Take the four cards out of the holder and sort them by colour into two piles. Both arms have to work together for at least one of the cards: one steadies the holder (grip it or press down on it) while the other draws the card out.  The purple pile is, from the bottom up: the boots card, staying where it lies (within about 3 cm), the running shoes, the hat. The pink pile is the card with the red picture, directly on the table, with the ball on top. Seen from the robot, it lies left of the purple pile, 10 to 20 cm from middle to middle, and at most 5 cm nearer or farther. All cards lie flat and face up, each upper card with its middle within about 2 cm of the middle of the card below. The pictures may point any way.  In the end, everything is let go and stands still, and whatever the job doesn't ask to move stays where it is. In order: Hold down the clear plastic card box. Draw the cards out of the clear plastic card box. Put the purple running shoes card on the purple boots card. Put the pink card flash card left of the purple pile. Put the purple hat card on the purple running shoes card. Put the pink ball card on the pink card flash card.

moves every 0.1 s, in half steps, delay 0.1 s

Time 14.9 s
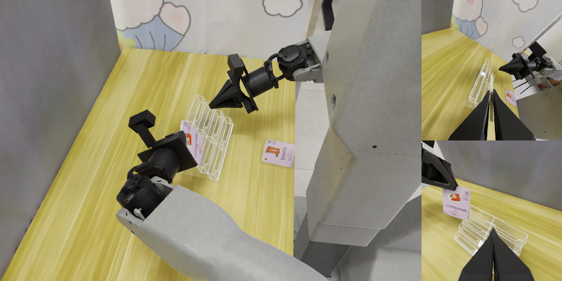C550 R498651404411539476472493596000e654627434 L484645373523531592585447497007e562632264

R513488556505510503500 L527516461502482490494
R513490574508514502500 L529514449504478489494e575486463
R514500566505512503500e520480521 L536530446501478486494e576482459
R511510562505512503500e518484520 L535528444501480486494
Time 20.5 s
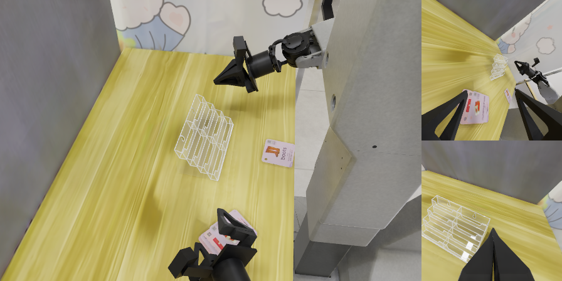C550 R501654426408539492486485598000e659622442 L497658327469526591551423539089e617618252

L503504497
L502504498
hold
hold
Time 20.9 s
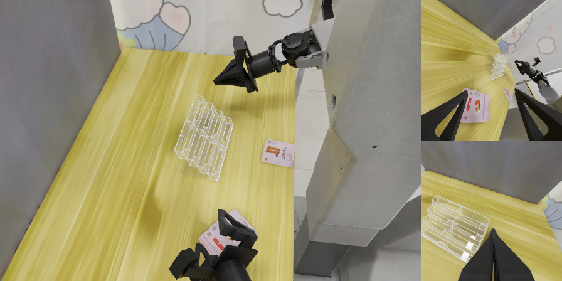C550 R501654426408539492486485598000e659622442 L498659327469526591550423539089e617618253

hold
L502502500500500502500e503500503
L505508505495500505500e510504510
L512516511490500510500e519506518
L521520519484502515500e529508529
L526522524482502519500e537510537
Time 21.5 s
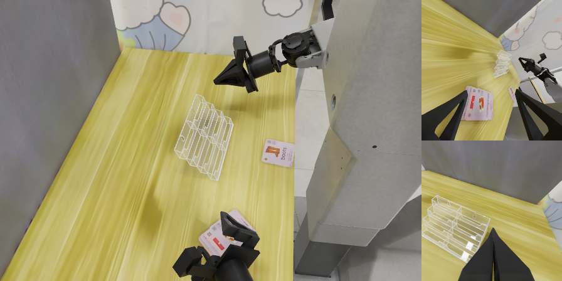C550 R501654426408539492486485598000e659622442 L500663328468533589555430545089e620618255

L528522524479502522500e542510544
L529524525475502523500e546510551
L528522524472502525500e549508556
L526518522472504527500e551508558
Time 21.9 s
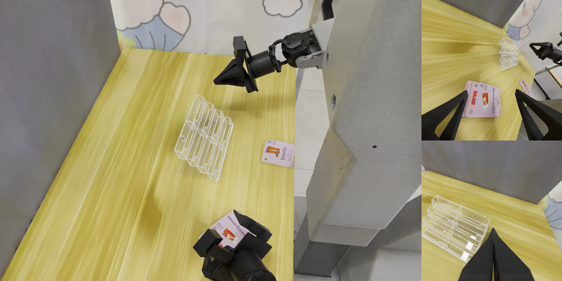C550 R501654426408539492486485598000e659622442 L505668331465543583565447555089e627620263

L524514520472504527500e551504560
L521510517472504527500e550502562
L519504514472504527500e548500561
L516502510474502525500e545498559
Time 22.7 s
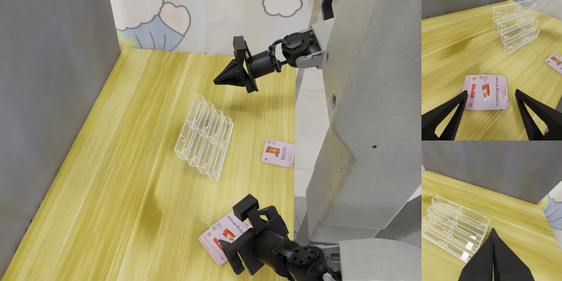C550 R501654426408539492486485598000e659622442 L512674334452561563578496563089e643620283

L503494503494502507500e512498519
L502496502e505498507
L498496502
L498496502
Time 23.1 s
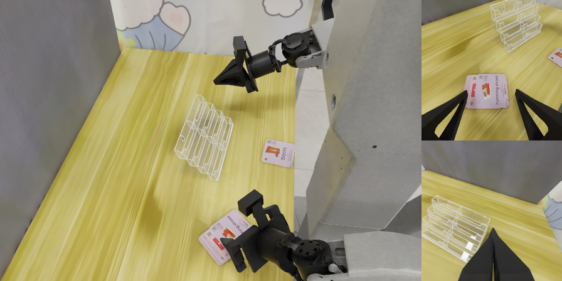C550 R501654426408539492486485598000e659622442 L512673334450562561578502562089e645620286

L498494502
L498496502
L498496502
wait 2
L495512505
L492524509500502500500
L492524507
L492520507
L492520507500502500500
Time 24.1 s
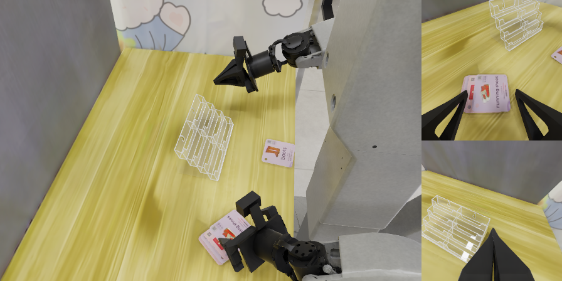C550 R501654426408539492486485598000e659622442 L511676335451562562579502561089e644621287

L492522507
L495516505
L498514502
L500516502
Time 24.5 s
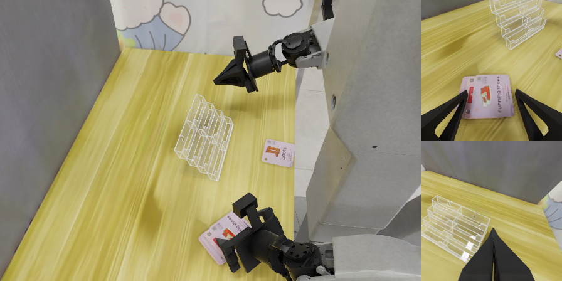C550 R501654426408539492486485598000e659622442 L510679336451562562580502561089e642622287

L500520500
L500518502
L498510502
L500506502
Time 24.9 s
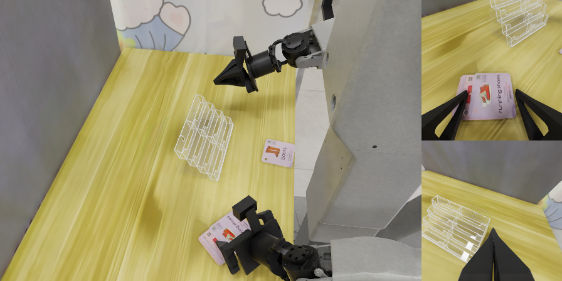C550 R501654426408539492486485598000e659622442 L510682336451562562580502560089e641623287

L502506500
L502506500
L502506500
L502506500
L502504500
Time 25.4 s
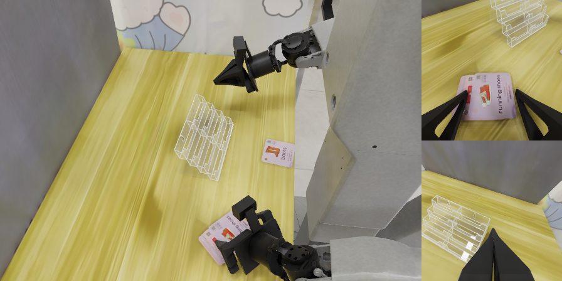C550 R501654426408539492486485598000e659622442 L510682336451561562580502561089e641623287

L502504500
L502504500
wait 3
L500502498500502498495
L502502498500502498495
L502502498500500498495
L502500500500500498495
L502500500500500498495
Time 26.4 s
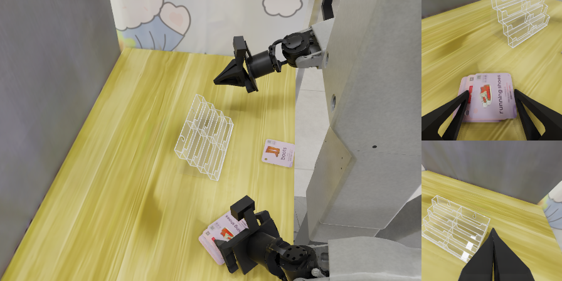C550 R501654426408539492486485598000e659622442 L509682336451561562580502561083e641623288

L504500501500500498495
L504500501500502500495
L502500500500502500495
L502500500500500500495
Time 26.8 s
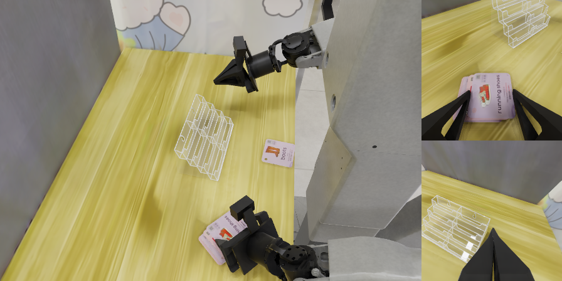C550 R501654426408539492486485598000e659622442 L509682336451561562579502561078e641623288

L502500500500500500508
hold
hold
hold
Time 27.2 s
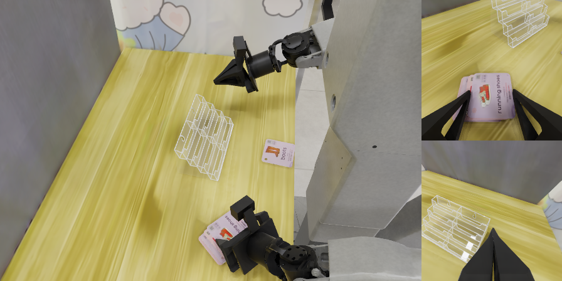C550 R501654426408539492486485598000e659622442 L509682336451561562580502560078e641623287

hold
L509478514500508500500
L516456528500514500500
L525458546500524502500
L520468558501532506500
L512482541501524504500
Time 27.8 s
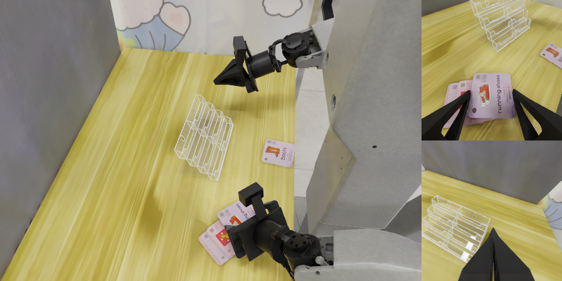C550 R501654426408539492486485598000e659622442 L518678345465563569588498547078e640622283

L504482538501522506500
L508480547500528508500
L510480547503524507500
L505482542501524506500
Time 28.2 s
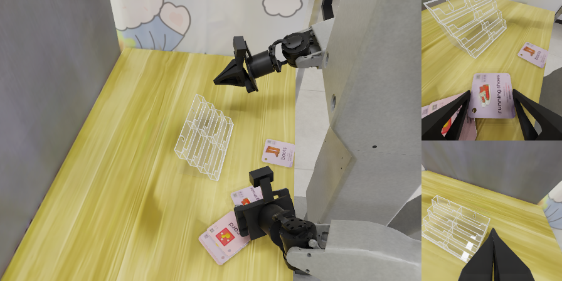C550 R501654426408539492486485598000e659622442 L523678354476562574595497532078e636623278

L510484547499528506500
L507480544503524507500
L501482541503522507500
L510486549501528506500
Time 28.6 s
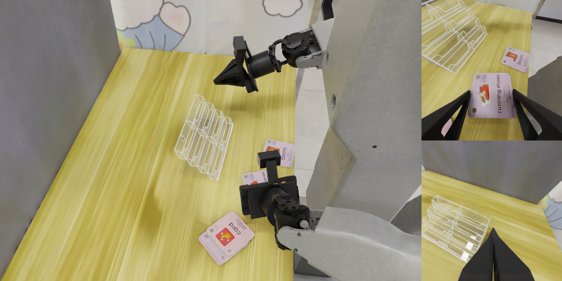C550 R501654426408539492486485598000e659622442 L528677363490562578599497516078e630625275

L511486545503524507500
L499484541502522509500
L506488548501528506500
L510488547503524505500
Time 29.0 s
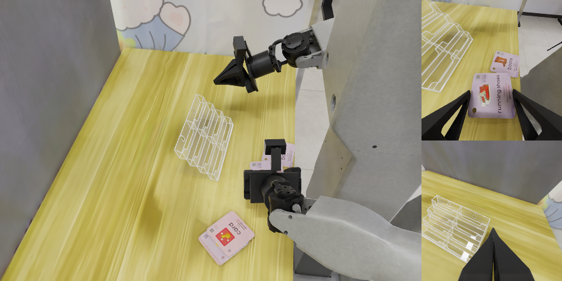C550 R501654426408539492486485598000e659622442 L534677372504562578600497497078e624628273

L499484543503522507500
L506488548503528507500
L508488547503522505500
L494490538503516507500
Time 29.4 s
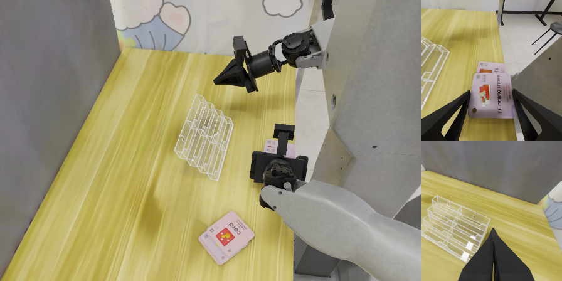C550 R501654426408539492486485598000e659622442 L541676383522561576597496475078e615632274

L494494536503518507500
L507496542503520505500
L494490536505514507500
L488498520505508507500
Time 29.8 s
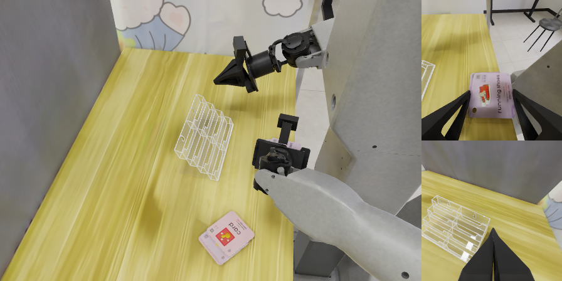C550 R501654426408539492486485598000e659622442 L545677389530562573593496464078e609635277

L485506511503504505500
L486508507
L488506510
L488502510505502505500
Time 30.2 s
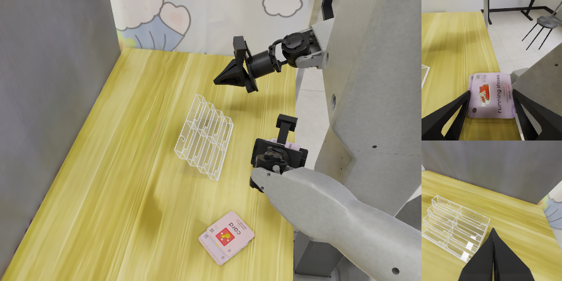C550 R501654426408539492486485598000e659622442 L545680390532562572593496462078e607636278

L488504510505502505500
L486502509503502505500
L486496509
L484492507503500505500
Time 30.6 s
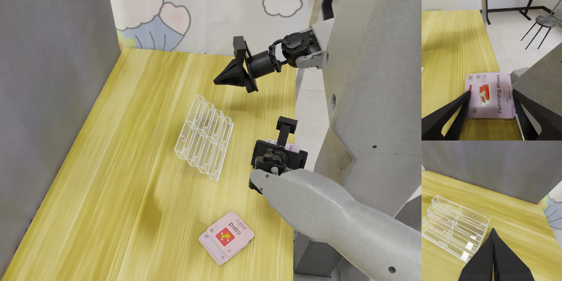C550 R501654426408539492486485598000e659622442 L545682390533561572592496461078e607636279

L485492505503500505500
L485492503
L485492505503498505500
L485492503
L489492504
L493494503
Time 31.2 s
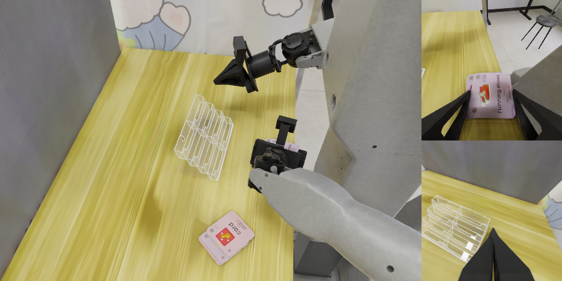C550 R501654426408539492486485598000e659622442 L545682391533561572592497461078e607637279

L495496503
L498496502
hold
hold
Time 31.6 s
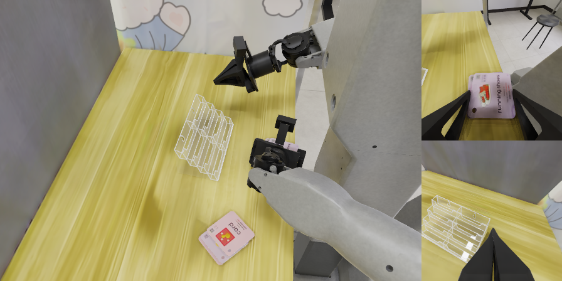C550 R501654426408539492486485598000e659622442 L544682391532561572592498461078e606637279

hold
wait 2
L500498500500500500514
L500496500500500500512
L493476486500494500508
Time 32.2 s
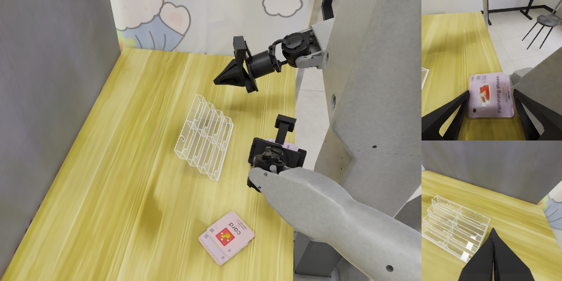C550 R501654426408539492486485598000e659622442 L544681391532561572592499461085e607637279

L487458475500486500500
L479466455500474500500
L483490437498468500500
L499506455497480497500
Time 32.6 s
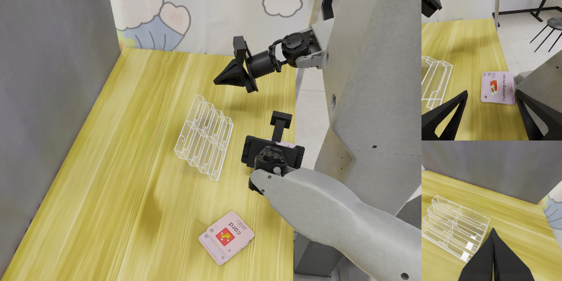C550 R501654426408539492486485598000e659622442 L537674386520561577596502474089e611634276

L499506457499480496500
L482496451500470498500
L483498457498476500500
L500504461499480496500
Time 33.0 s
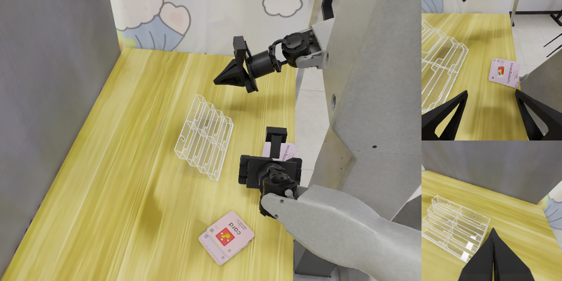C550 R501654426408539492486485598000e659622442 L532674374503562578600502494089e621629273

L490500453501472496500
L483500455500476498500
L494504460501478496500
L489500457503472497500
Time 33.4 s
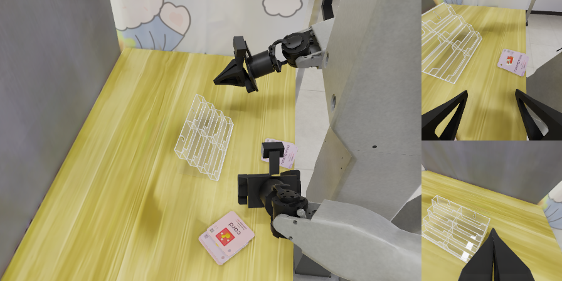C550 R501654426408539492486485598000e659622442 L529674366492562578600502508089e628625272

L484500460498476500500
L494504462498478498500
L485500454502470498500
L482500459500476498500
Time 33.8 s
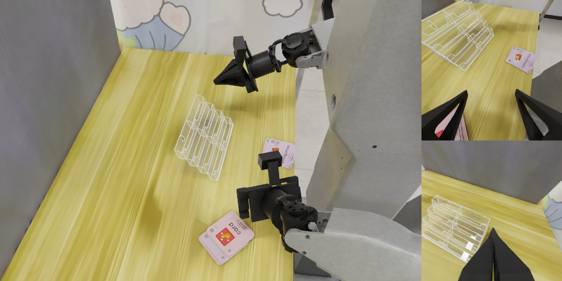C550 R501654426408539492486485598000e659622442 L524673357478562576596503526089e635622275

L492508461501478496500
L485504456502472498500
L483504457500476500500e525488516
L494506470501482496500
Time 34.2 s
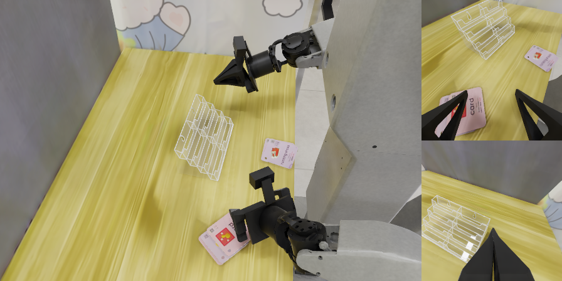C550 R501654426408539492486485598000e659622442 L519674347463561569589504545089e641620279

L490504469501480496500
L478504452498476500500
L492502478500486498500
L498508491503494497500
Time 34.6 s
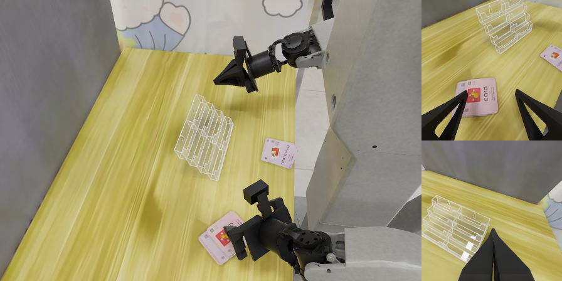C550 R501654426408539492486485598000e659622442 L515674340454562564582504556089e644619282

L490510488
L487512485500496500500
L487512485
L490508492
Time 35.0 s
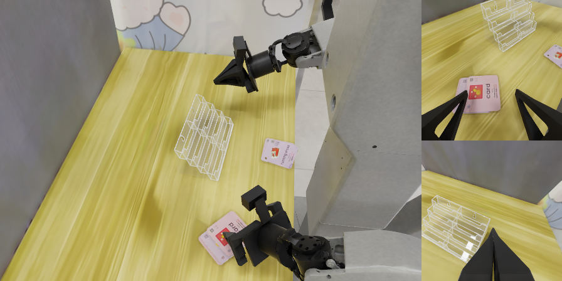C550 R501654426408539492486485598000e659622442 L514675337453562563581503558089e644619283

L490508490500498498500
L490508490
L490508490
L495508495500498498500e497506512
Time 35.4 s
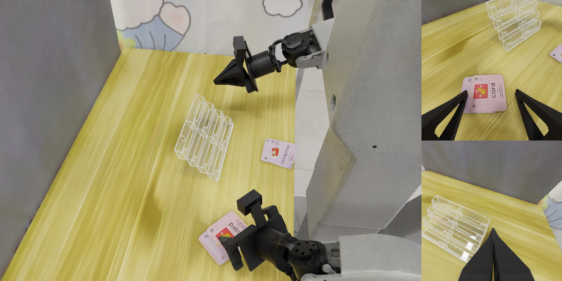C550 R501654426408539492486485598000e659622442 L512676336452562562580503560089e643620284

L498506498e501504513
L502504500
L502504500
L502504500
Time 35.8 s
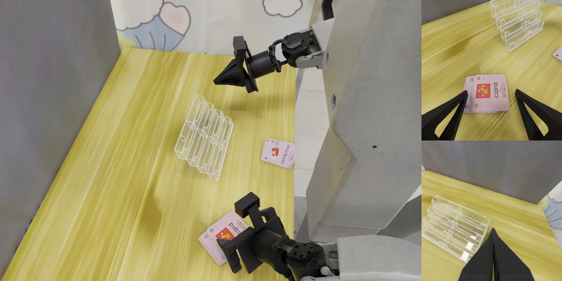C550 R501654426408539492486485598000e659622442 L511677335451562562579502561089e643621285

hold
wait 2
L496510501
L491516504
L489518504500498500500
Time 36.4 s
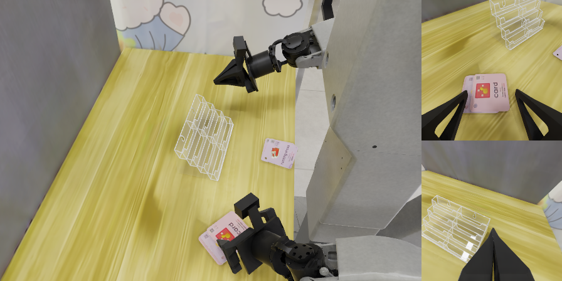C550 R501654426408539492486485598000e659622442 L511678335452562562580502560089e642621285

L489510502
L496510501
L498512502
L498514500
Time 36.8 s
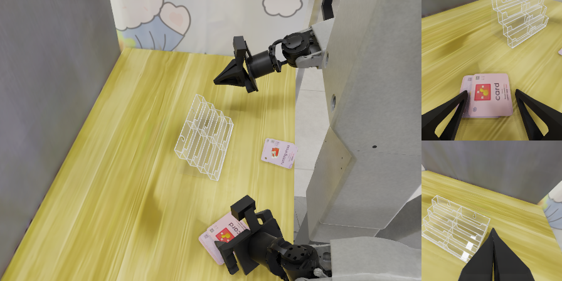C550 R501654426408539492486485598000e659622442 L510681335452562562579501561089e641623286

L498512500
L498506500
L500504500
hold
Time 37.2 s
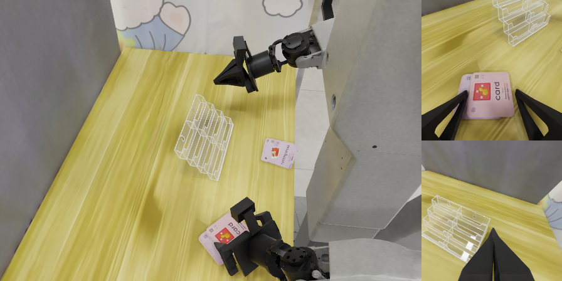C550 R501654426408539492486485598000e659622442 L509682335451562562579502561089e641623286

hold
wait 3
L500502500500500498495
L500502500500500498495
L500502500500500500495
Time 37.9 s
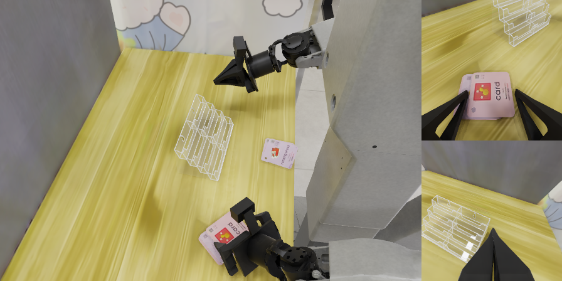C550 R501654426408539492486485598000e659622442 L509682335451562562579502561086e640623286

L502502500500500498495
L502500500500500498495
L502500500500500500495
L502500500500500500495
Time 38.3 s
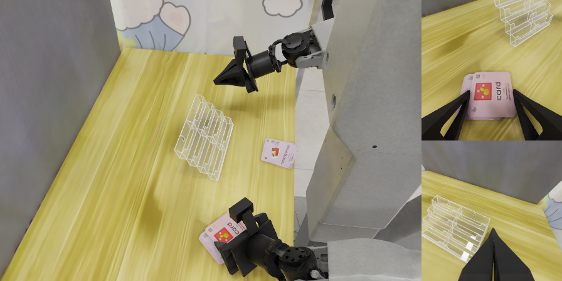C550 R501654426408539492486485598000e659622442 L508682335451562561579502561079e640623286

L502500500500500500495
L502500500500500500495
L502500500500500500508
hold
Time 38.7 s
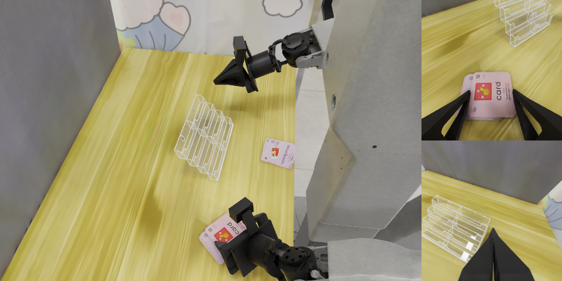C550 R501654426408539492486485598000e659622442 L508682335451562561579502561078e640623287

hold
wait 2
L510476510500504500500
L519454518500508500500
L535456538502514500500
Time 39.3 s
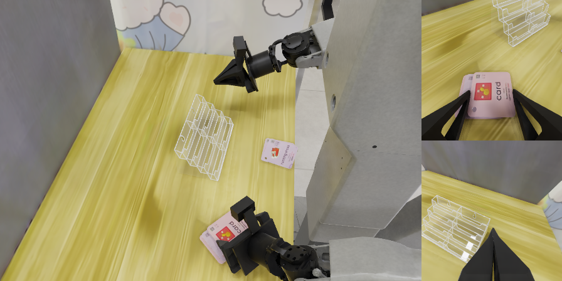C550 R501654426408539492486485598000e659622442 L511681337452562562580501560078e641623286

L541472546502518502500
L545486548500520500500
L545488547500520500500
L543486548502522502500
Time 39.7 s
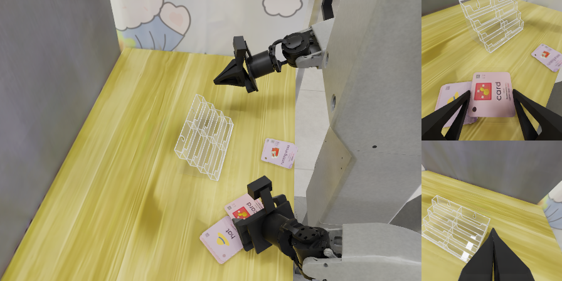C550 R501654426408539492486485598000e659622442 L520677346461562568587499550078e644619283

L541488546502520502500
L538496541502518502500
L529498535499516504500
L522500529500514502500
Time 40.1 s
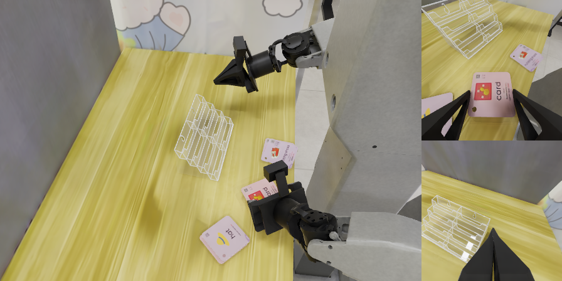C550 R501654426408539492486485598000e659622442 L530677356471562573592498538078e645617280

L516500522502510502500
L507498514501506504500
L499506506e486500479
L496510501e482502478
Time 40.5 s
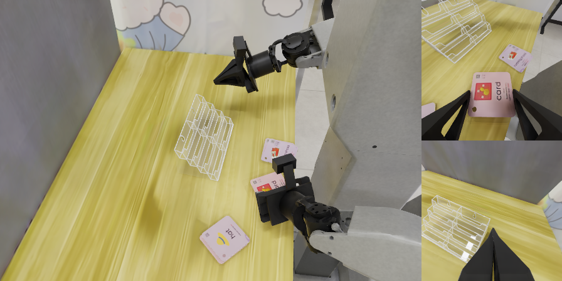C550 R501654426408539492486485598000e659622442 L534677360476562575595498532078e644617278

L495512497
L488510497
L489508502502502502500
L489508502
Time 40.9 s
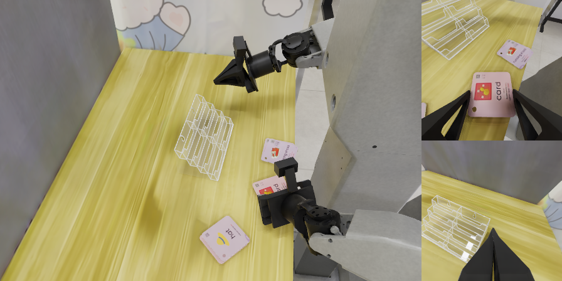C550 R501654426408539492486485598000e659622442 L536682360477563574595498531078e643617276

L489504504
L489498502e488502487
L489494502e489500485
L490494500
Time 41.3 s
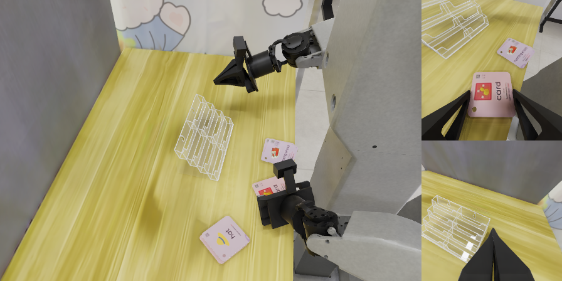C550 R501654426408539492486485598000e659622442 L536683361478562575595497530078e642617276

L488494497
L488494497
L490496498
L494496501
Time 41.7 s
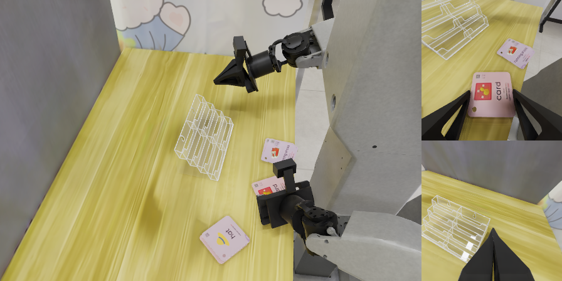C550 R501654426408539492486485598000e659622442 L535682361477562575595498530078e641617275

L498496502
hold
hold
hold
L500498500500500500514
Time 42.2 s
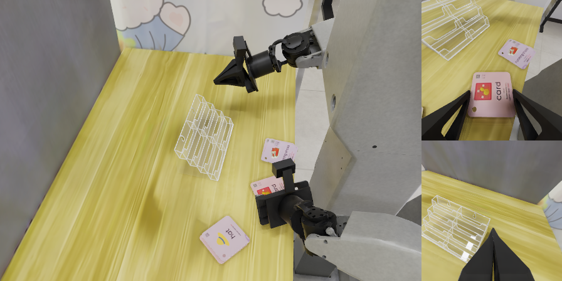C550 R501654426408539492486485598000e659622442 L535682361477562575595498530078e641618274

L500496500500500500512
L488474487500494500508
L475452472500488502500
L461458455500480502500e510486490
